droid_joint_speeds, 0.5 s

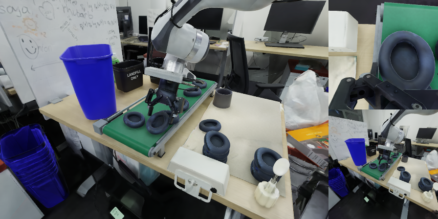R joints 23 41 -14 -92 44 116 45, 620 229 107, -21 45 -86, 87 49 4, 89. Camera 180 481 465, 72 -45 -53, -53 -85 0

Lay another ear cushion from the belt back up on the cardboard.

[0.00, 0.00, 0.00, 0.00, 0.00, 0.00, 0.00, 0.39]
